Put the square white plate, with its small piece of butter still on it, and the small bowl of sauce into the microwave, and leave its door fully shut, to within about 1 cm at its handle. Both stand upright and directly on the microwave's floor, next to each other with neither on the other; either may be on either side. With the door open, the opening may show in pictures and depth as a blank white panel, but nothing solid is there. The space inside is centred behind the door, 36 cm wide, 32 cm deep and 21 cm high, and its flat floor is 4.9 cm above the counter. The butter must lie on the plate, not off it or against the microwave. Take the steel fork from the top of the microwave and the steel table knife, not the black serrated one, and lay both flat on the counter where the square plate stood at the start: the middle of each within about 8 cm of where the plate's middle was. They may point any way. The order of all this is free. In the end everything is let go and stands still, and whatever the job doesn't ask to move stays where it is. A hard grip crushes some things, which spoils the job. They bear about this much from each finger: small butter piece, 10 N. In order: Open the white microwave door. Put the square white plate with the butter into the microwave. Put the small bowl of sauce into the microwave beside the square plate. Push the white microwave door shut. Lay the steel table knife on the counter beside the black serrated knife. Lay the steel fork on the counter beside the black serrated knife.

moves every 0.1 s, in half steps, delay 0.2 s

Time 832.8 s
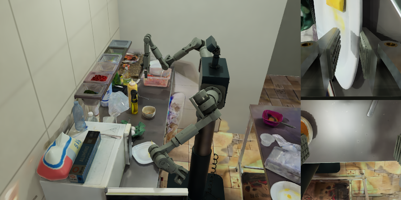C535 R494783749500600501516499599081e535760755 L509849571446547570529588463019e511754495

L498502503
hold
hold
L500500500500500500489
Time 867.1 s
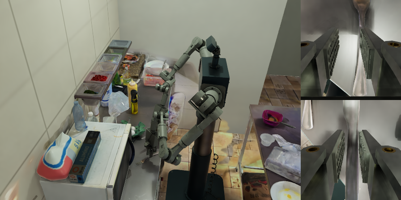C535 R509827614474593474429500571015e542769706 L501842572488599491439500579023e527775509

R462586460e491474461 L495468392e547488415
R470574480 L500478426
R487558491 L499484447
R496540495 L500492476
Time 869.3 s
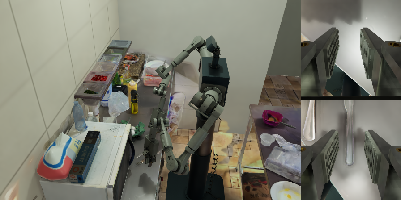C535 R507828611474593472426500568027e533758707 L500833545488599491439500579023e536771487

R509470519
R503484510
R499496502e494490505
hold
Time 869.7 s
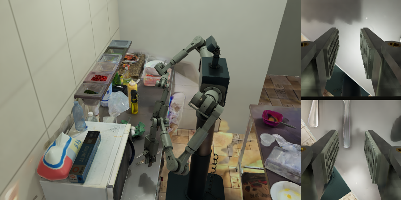C535 R510819618474593472426500567027e529756712 L500833545488599491439500579023e536771487

hold
hold
hold
hold
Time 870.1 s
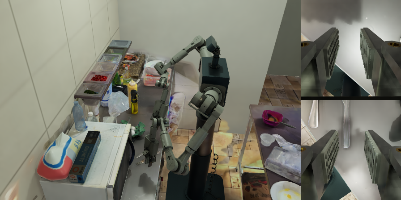C535 R510818618474592472426500567027e529755713 L500833545488599491439500579023e536771487

hold
hold
hold
hold
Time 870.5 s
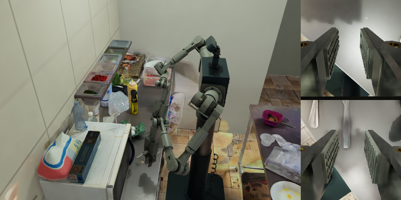C535 R510818618474592472426500568027e529755713 L500833545488599491439500579023e536771487

hold
hold
hold
hold
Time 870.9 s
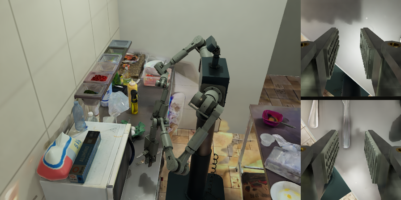C535 R510818618474592472426500568027e529755713 L500833545488599491439500579023e536771487

hold
hold
hold
hold
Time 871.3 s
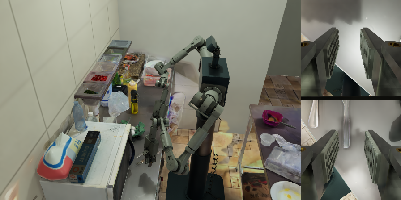C535 R510818618474592472426500568027e529755713 L500833545488599491439500579023e536771487

done
